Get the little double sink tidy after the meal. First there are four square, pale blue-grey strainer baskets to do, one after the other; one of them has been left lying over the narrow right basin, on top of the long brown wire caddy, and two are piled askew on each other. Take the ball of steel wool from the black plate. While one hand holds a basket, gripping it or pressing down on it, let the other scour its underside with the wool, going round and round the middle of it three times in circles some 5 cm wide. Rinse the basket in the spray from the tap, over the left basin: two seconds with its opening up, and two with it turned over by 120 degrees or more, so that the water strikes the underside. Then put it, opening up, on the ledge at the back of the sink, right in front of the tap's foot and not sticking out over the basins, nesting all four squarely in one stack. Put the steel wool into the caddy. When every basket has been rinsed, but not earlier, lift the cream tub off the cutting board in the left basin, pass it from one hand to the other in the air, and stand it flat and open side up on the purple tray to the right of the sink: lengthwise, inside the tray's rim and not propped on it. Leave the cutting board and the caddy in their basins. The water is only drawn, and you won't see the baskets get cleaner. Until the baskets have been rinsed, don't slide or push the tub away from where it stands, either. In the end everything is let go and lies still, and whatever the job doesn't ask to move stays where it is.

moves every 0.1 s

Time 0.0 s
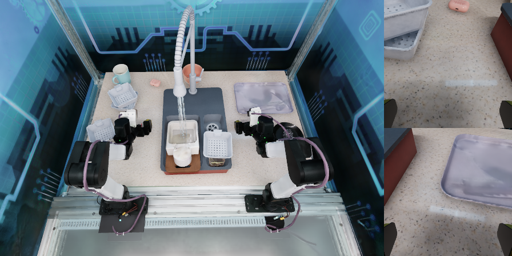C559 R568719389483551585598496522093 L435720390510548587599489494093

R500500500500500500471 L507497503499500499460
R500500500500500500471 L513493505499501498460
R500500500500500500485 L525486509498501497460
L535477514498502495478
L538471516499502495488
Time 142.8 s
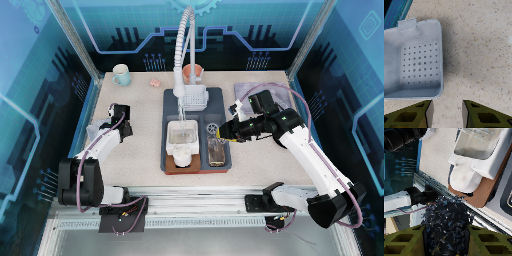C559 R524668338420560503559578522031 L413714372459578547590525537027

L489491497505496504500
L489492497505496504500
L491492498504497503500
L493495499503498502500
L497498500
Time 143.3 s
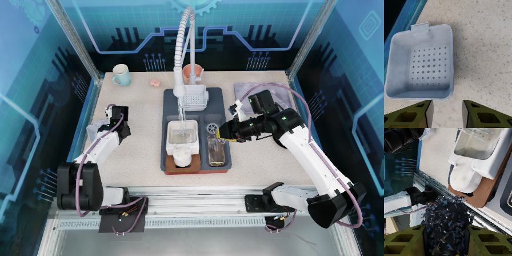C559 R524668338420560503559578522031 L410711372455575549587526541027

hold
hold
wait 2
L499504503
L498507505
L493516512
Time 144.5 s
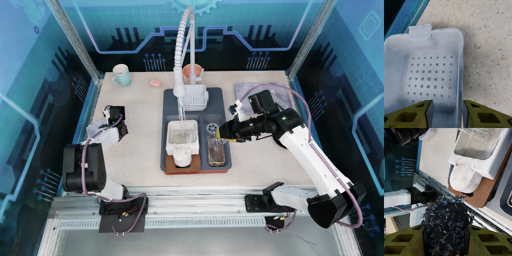C559 R524668338420560503559578522031 L403721378451574546584527546027

L497520518500505498500
L495523517499505498500
L498520513498505498500
L500517512498505498500
L501515511498505498500
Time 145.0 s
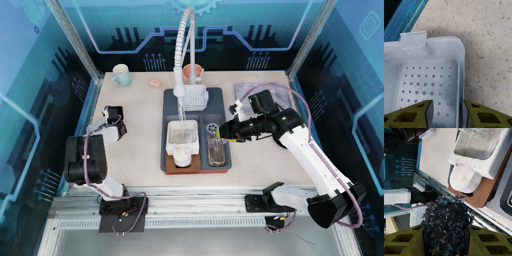C559 R524668338420560503559578522031 L399725382451573547584527546027

L501516510498505498500
L500516510498505498500
L500515511498505498500
L501514509498505498500
L502514509498504498500
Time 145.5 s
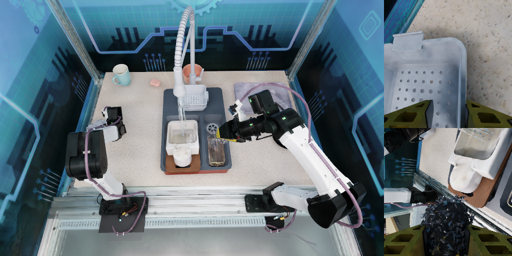C559 R524668338420560503559578522031 L398728383451573547585527546027

L502513510498504498500
L503512508498504498500
L503510507498504498500
L504507507499504498500
L504507507498504498500
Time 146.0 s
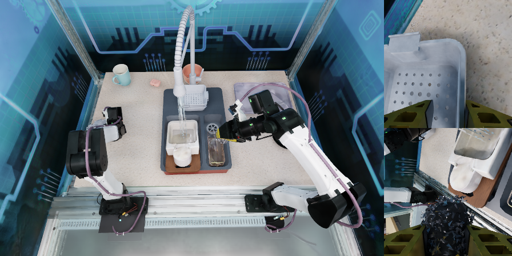C559 R524668338420560503559578522031 L397730384451573548585527546027

L504507506498504497500
L504508506498504498500
L504506506498504498500
L503502506499503499500
L501497506
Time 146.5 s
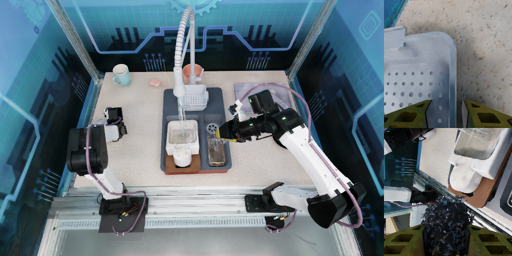C559 R524668338420560503559578522031 L398732385454575547587526542027

L500496505
L500499501
hold
hold
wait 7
L500501499500500500473
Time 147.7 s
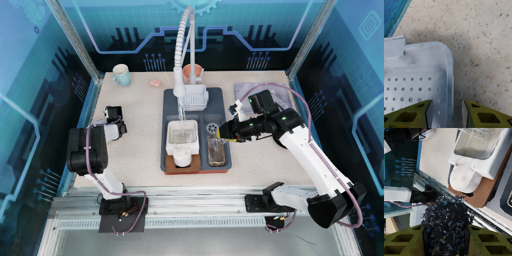C559 R524668338420560503559578522031 L398731386454575548587526542018

L499501499500500500473
L500501499500500500491
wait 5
L500495500502500500498
L501489502504500500498
L510477506509500498498
L519464510515501496498
L534453513522502492498
